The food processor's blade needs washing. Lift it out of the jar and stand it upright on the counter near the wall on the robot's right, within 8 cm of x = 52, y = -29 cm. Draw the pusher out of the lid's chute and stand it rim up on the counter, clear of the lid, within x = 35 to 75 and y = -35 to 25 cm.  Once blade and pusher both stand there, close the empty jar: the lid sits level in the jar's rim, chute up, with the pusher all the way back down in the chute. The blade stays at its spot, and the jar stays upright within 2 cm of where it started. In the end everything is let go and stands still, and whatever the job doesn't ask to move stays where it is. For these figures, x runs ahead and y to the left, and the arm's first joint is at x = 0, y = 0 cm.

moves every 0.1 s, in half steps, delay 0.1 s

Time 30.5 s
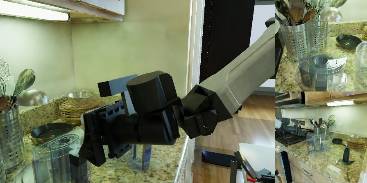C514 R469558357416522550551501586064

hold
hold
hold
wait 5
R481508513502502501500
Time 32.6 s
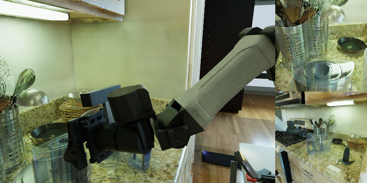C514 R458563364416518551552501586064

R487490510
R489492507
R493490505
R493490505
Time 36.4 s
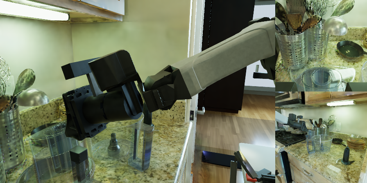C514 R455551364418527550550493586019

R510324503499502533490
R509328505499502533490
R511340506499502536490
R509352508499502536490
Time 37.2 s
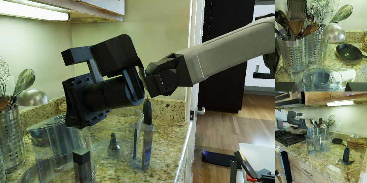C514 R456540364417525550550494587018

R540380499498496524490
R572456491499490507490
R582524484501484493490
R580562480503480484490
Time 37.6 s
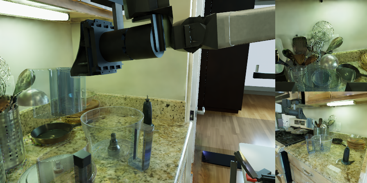C514 R465515365413510548549504587018

R575570474501476486490
R574562470502474488490
R550540474501478496490
R551532472500480500490
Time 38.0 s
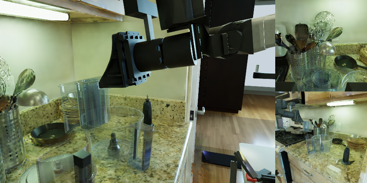C514 R479523363410516540540499591018

R555534470499478502490
R571552467500476497490
R550550474501480496490
R536564475500482497490
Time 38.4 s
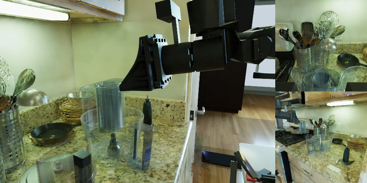C514 R490524360407514533533500594018

R527584476500484497490
R534610474499484494490
R523592478499486492490
R511586480498490496490
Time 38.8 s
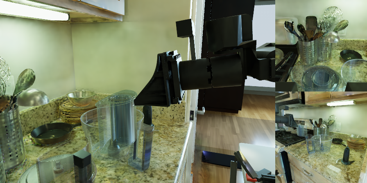C514 R496535358405517528528499596018

R498580483499492502490
R500592484497494503490
R500586487498494499490
R497580487
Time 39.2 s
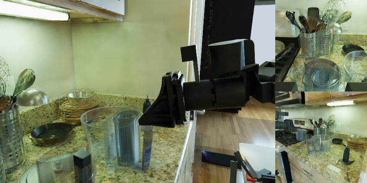C514 R497544357405516526527499596018

R494572488
R494572488
R497574487
R500570487498496496490
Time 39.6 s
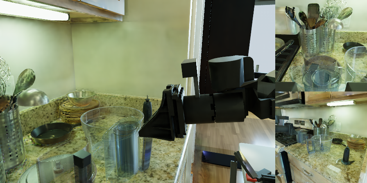C514 R496550357405514526526500596018

R502564488
R503558490
R502558491
R503560493499496494490
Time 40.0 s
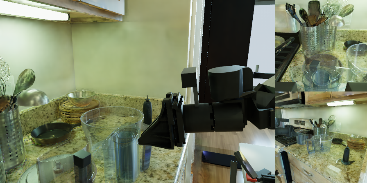C514 R496552357404513526526501597018

R505564491499496494490
R506560492499496492490
R506554492499496492490
R506546492499496492490
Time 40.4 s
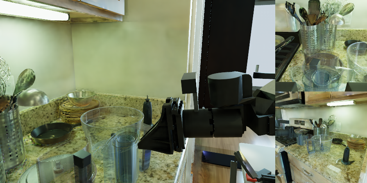C514 R496555357404513526526501597018

R506546492501496493490
R506548492499496492490
R506548492499496492490
R506546492500496490490
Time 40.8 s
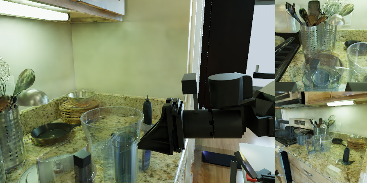C514 R496557357404513526526501597018

R505530494501498493490
R501510496
R500496497
R498494499
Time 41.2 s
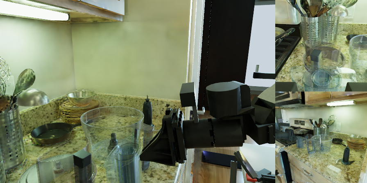C514 R497561356404516524524499597018

R499496502
hold
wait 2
R502514501500500503490
R503528500501500506490
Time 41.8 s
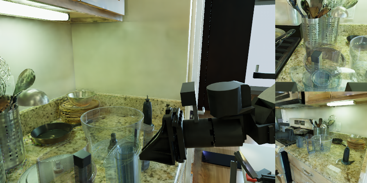C514 R496561355404515524524500597018

R506538499
R506532499
R503518500501500506490
R498504499501502511490
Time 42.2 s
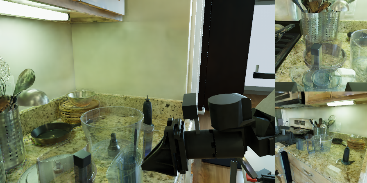C514 R498568355404516524524500597018

R497504500501502511490
R500512500502502507490
R502514501503502505490
R502512504503502505490
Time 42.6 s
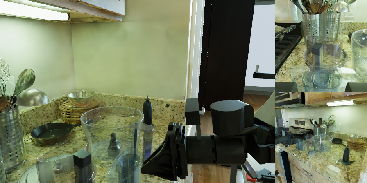C514 R497569355404512523524501597018

R502510504
R503508505
R505508504
R505508504
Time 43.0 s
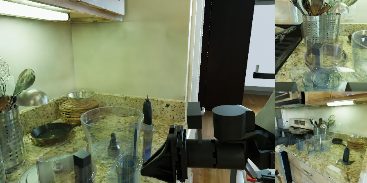C514 R497570355403509523524501597018

R503508503
R503508503
R503508503
R505508504
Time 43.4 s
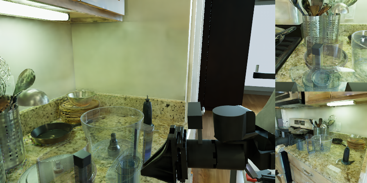C514 R497570355403509524524501597018

R503506503
R503506503
R502506501
R502506501
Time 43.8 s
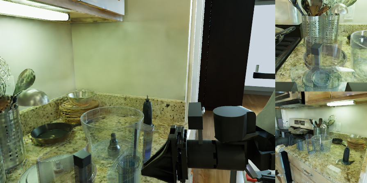C514 R498570355403509524524500597018

R502506501
R502506501
R502506501
R502506501
R502504501
R502506501
R502504501
R500504500
R501504498498500499540
R501504498498500499540
R501504498500500497538
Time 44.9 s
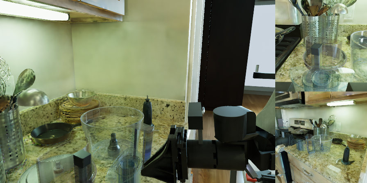C514 R497569355403507524524501597044

R503512500501500496516
R503514500
R504514501
R504514501
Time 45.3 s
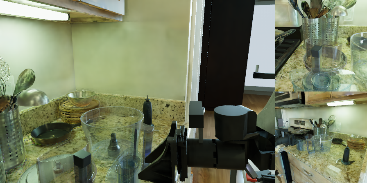C514 R497568355403507524524501597059

R503512500
R503512500
R508480499503500500500
R514448499503500505500
R513416497502502510500
R508394496503504513500
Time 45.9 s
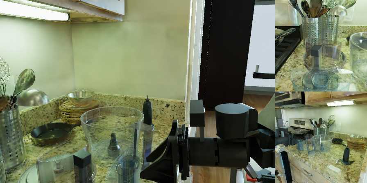C514 R499564355403506524525501597059

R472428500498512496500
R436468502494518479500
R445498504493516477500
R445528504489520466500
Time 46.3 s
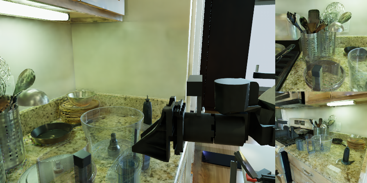C514 R491552355405506530530503595059

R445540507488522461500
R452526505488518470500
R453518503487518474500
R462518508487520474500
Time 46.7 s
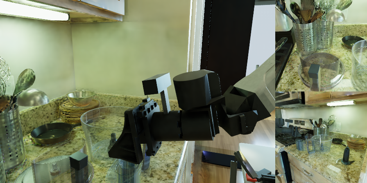C514 R483557355410522537539502592059

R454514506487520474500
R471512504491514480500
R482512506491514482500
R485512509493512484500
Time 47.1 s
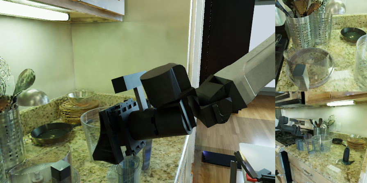C514 R476559355415532542545502589059

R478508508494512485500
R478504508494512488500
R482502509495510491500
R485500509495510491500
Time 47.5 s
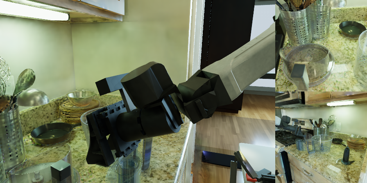C514 R472561355420539545549501587059

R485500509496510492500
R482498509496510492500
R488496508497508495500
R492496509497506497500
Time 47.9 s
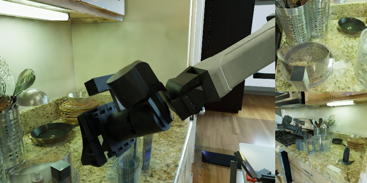C514 R470562355423543547552500586059

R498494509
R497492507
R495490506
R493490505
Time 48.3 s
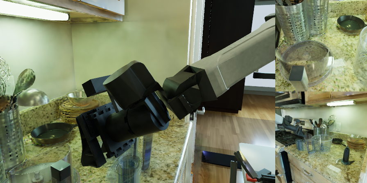C514 R470562356424544547553500585059

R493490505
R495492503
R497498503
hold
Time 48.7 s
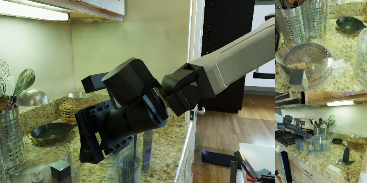C514 R469561356424543548554501584059

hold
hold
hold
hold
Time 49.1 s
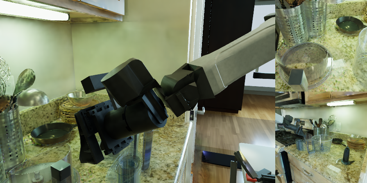C514 R469561357424544548554501584059

hold
R483498473500498500515
R466496449500498500515
R453494434500498500507
R447514444
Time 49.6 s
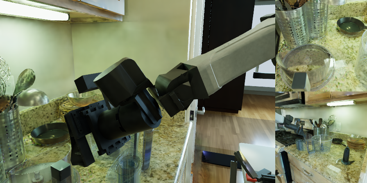C514 R464560353424543548554501584075

R452530471
R457542499
R466540516
R472528519
